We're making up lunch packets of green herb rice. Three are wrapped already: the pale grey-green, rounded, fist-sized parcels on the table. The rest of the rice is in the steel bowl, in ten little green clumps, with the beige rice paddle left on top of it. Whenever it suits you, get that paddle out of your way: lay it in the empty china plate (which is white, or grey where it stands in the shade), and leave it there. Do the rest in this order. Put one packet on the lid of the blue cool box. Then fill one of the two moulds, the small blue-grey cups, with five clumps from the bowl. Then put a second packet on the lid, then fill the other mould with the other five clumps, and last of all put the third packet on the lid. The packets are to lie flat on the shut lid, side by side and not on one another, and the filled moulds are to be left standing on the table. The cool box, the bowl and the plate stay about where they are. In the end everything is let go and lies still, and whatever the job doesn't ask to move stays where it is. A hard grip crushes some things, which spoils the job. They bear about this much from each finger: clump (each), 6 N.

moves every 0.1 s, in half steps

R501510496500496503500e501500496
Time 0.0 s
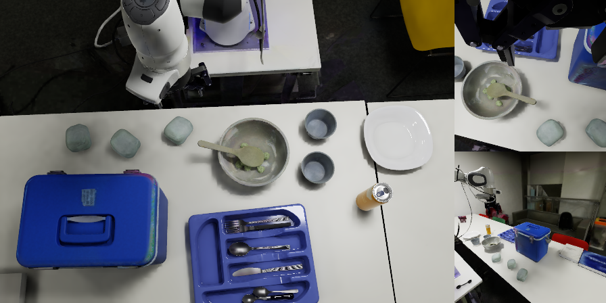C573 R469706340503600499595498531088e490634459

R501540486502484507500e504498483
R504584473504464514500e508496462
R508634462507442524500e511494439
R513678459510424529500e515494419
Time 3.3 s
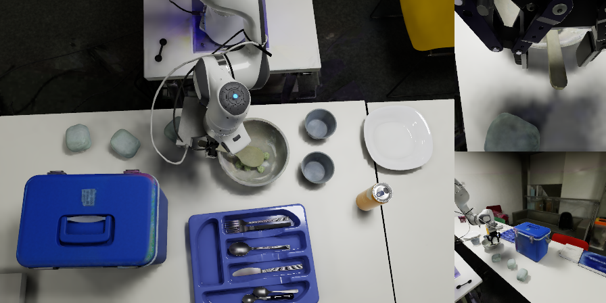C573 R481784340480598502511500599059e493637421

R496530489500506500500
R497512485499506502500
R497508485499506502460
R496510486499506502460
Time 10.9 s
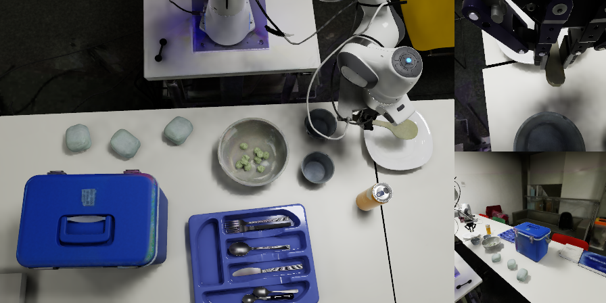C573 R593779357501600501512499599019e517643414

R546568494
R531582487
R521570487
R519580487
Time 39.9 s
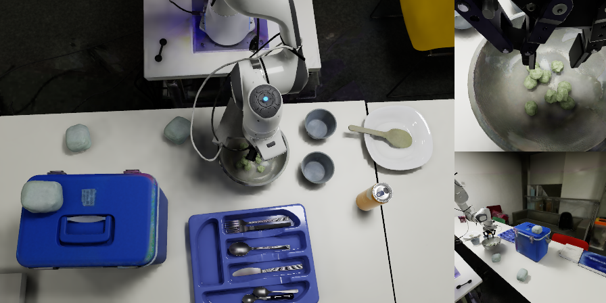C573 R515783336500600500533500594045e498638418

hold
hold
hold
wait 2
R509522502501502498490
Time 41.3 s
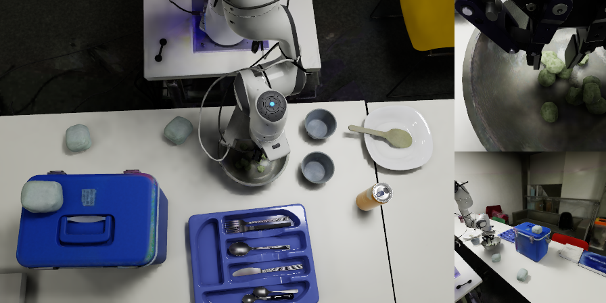C573 R520800339500600500534500594035e499644406

R505524481
R505514481
R506510484
R506510487
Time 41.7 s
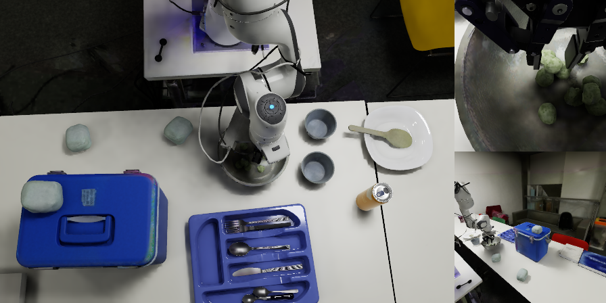C573 R520801338500600500534500594035e499645405

R503522490
R502532494
R501528496
R501520498
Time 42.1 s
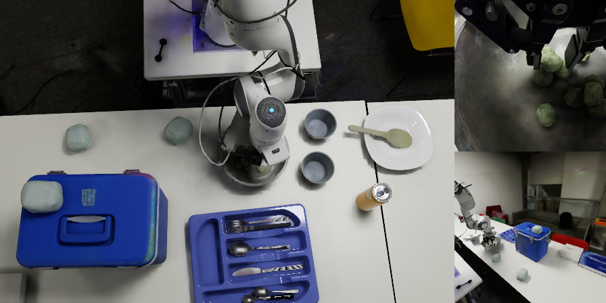C573 R520804338500600500534500594035e500647402

R501508498500502500489
R500500497500502500489
R500498497500500500491
hold
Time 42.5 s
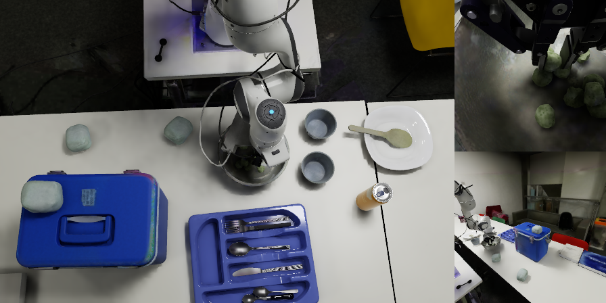C573 R520805337500600500535500594023e500648401

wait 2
R498482506
R498466509
R498428509
R498392512
R497372510
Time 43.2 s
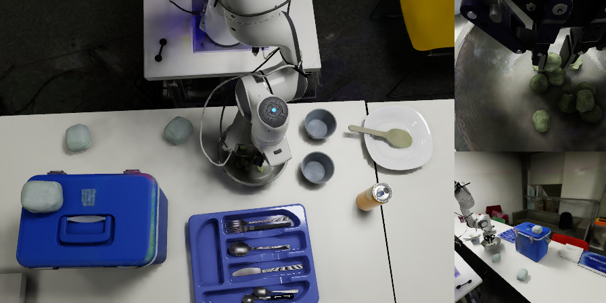C573 R521798335500600499535501594023e500645405

R494366511
R492402516
R492440522
R492474525
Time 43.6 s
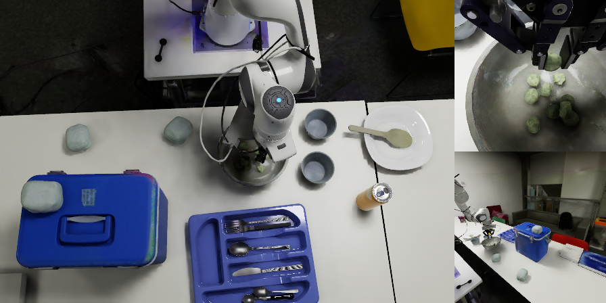C573 R521784334499600498535502594023e499639416

R494492526
R495496519
R497494510
R499492502
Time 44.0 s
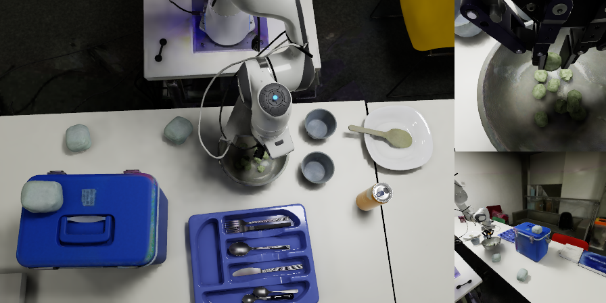C573 R520784337500600500535500594023e499638418

R501494498
R501496498
hold
hold
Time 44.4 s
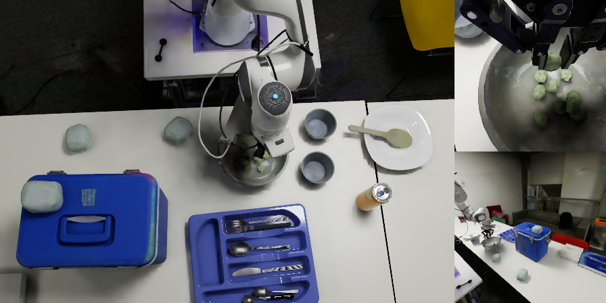C573 R520783337500600500534500594023e499638419

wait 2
R529500490500496500500
R558498483500490500500
R584496473500484500500
R600498466500482500500
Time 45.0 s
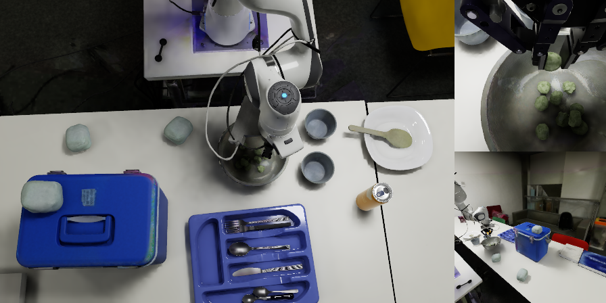C573 R525782337500600500530500595023e500638419

R604502462502482501500
R581508465500488503500
R579514464500488503500
R582516461500488503500
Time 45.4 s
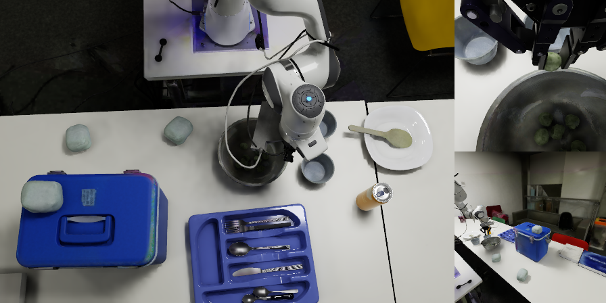C573 R540780334501600499520500598023e503640416

R593514460500486503500
R579514464502490504500
R582522464502490504500
R583528462500490503500
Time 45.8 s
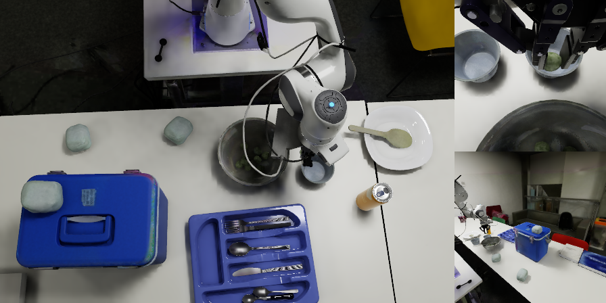C573 R551780331501600500513500599023e505642411

R586532459500490503500
R582554461500494503500
R575574463
R551598470
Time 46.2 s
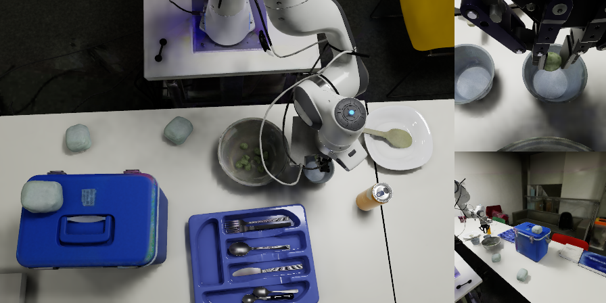C573 R562784328501600501508499600023e508646405

R532616474
R516598474
R510600475
R509598476495502503500
